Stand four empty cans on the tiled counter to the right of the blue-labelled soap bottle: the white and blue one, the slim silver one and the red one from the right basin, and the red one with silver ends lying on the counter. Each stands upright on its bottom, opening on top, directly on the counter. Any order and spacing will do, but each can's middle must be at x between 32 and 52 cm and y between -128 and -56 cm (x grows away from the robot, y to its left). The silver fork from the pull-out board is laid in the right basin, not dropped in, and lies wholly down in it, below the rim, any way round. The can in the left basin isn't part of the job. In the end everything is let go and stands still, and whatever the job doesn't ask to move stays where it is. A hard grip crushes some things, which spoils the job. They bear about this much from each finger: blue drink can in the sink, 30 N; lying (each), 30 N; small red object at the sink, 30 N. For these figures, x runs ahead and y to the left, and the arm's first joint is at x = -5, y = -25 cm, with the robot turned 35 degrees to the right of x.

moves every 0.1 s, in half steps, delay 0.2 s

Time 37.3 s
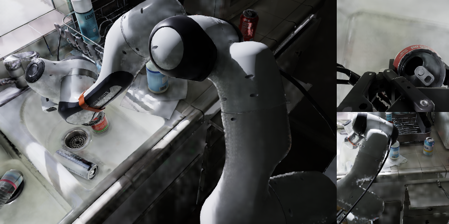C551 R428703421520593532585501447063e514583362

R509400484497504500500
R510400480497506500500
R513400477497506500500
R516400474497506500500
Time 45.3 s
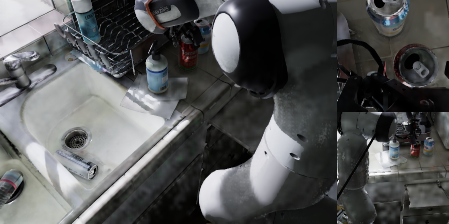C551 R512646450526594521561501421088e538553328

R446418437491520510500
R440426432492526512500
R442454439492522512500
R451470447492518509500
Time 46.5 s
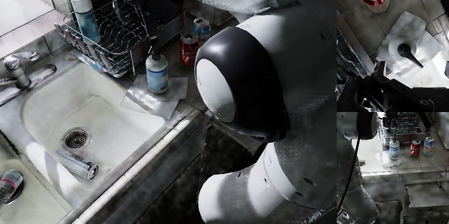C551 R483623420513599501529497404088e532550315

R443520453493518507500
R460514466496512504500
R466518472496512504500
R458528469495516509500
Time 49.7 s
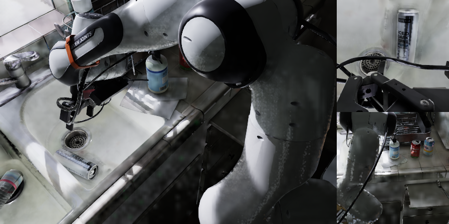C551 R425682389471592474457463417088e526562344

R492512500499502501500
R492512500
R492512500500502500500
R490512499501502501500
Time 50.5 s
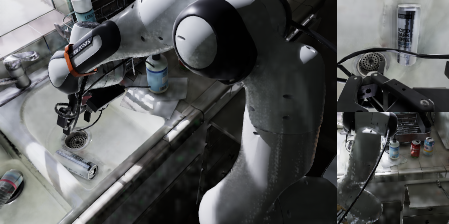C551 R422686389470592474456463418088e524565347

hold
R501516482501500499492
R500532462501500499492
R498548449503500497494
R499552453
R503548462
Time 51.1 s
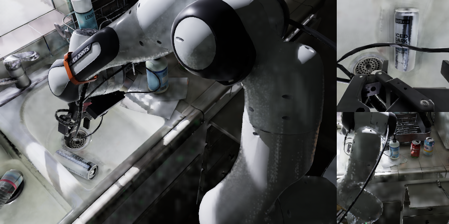C551 R422692382471592475456464418079e523565348

R503554467501498501500
R500560470499496501500
R496554478
R497554489
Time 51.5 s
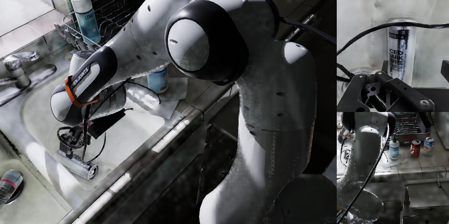C551 R422704373472592474458463417079e520569351

R495554493500500503500
R494560492
R494558497
R497538503
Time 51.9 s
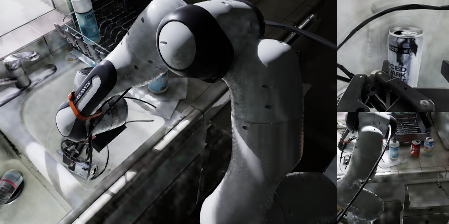C551 R421714371470592473458462417079e517574355

R496524499
R500512500500500500477
R500506500500500500477
R500502503500500500481
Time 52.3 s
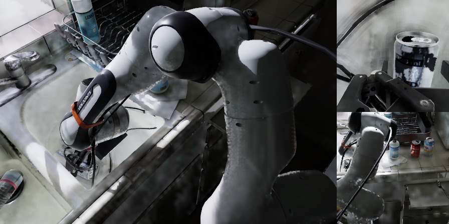C551 R421721371470592473458462417076e514579359

R499502501500500500491
R501482501
R501462501
R521426503503498497500
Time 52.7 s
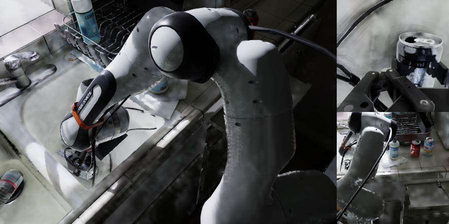C551 R421720371470592473458462417057e515577357

R540408504507496493500
R561402507515494487500
R568406508521492484500
R573416510526490478500
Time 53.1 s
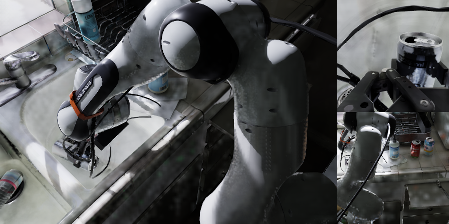C551 R427703373475594478459469414057e520566346

R574422511526488475500
R576426512526488472500
R577426514526488472500
R581428515526490472500
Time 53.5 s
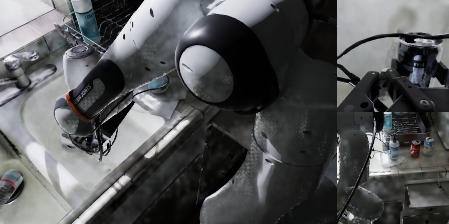C551 R442686376493600495465493407057e526554324

R581428515523490472500
R587430518520488469500
R587430518521488468500
R583438516519488471500
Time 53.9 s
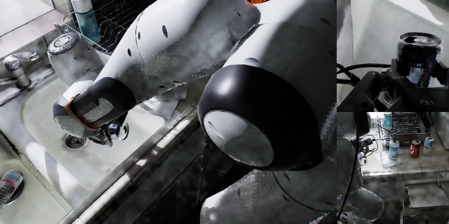C551 R459671380514598513474516405057e530550305

R580444516516488471500
R546470509508494483500
R513492504
R499506499
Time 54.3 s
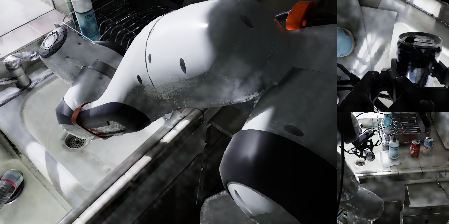C551 R473659383530592525486531406057e533550293

hold
hold
hold
R524484506504498493500
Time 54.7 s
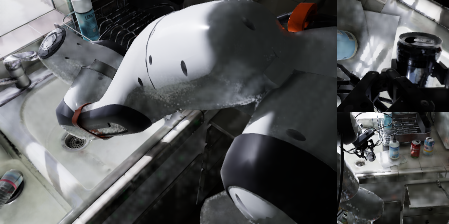C551 R474660383531592525486531406057e534550290

R547470511508494486500
R576454518512490475500
R584450520511486470500
R580456525510488471500
R568464524509490476500
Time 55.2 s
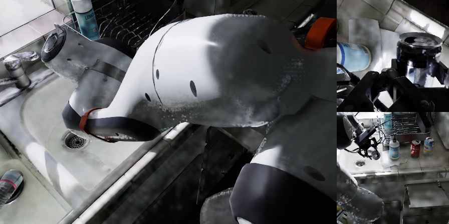C551 R486652386542584534498538408057e535551285

R562470521508490477500
R562472524506490479500
R563474526506490479500
R565476530506488479500
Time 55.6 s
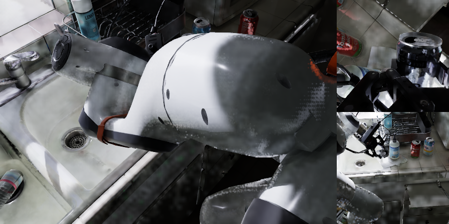C551 R499645391553574542511543410057e537553278

R562480533505488477500
R560482536505488477500
R557486539503488479500
R557488541505486480500
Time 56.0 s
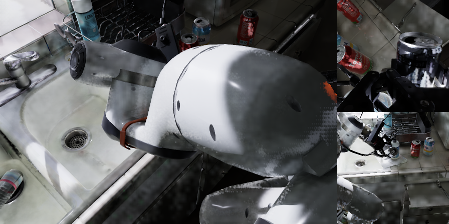C551 R513640398561563549526543413057e537554274

R557490544503486479500
R553492543503486479500
R549496550502486480500
R549498553502484480500
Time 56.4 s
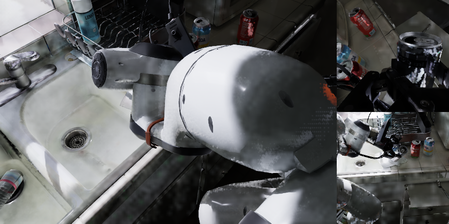C551 R524638406565551556540540418057e535554275

R546500553502486480500
R542502555502486480500
R536502558501484479500
R536504558501484482500
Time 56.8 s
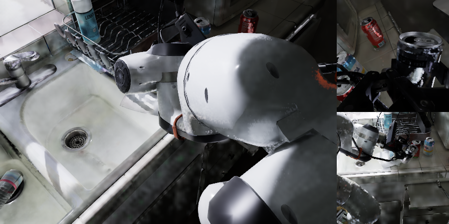C551 R534637416565541564554533423057e533553280

R535502559501484482500
R532502562502482480500
R529506560501484482500
R528508561499482483500
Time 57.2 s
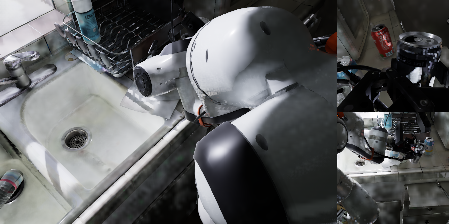C551 R541637428563531571568524430057e532551289

R525504564499480483500
R525504558501482484500
R525508561498484485500
R521506566499482483500
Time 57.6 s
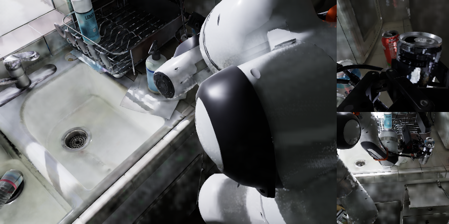C551 R548639442556523579579513440057e534550303

R525506567498482485500
R525510567500486489500
R518510566500488492500
R517510562500490494500
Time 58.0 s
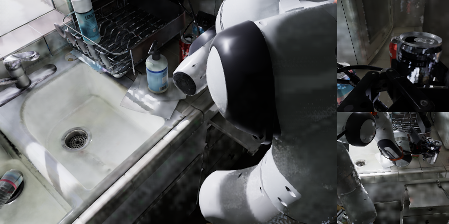C551 R553640453550519585586504449057e538550313

R512508538500494497500
R507510525
R504516522500498497500
R507522528
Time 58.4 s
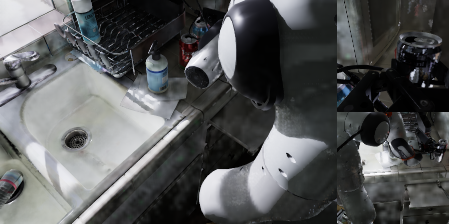C551 R555642462546518587588502452057e541551323

R506514520
R500508506
R499510501
R499518501
